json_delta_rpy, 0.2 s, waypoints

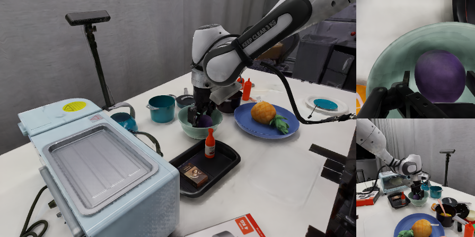R 685 37 49, 0 0 -100, 0 100 0, 78. Camera 312 577 498, 57 -62 -54, -74 -67 -1

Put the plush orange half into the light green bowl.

{"arm": {"position": {"x": 0.1, "y": -1.6, "z": 24.1}, "rotation": {"roll": -0.1, "pitch": -0.2, "yaw": -1.6}}}
